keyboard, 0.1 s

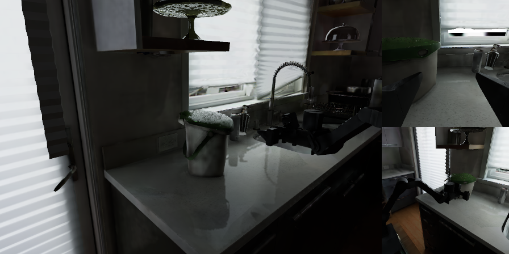R 306 276 908, -62 3 79, 79 2 62, 85. Camera 461, 0 28 96, 100 0 0

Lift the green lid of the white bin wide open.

> a10 f6 w17 i1
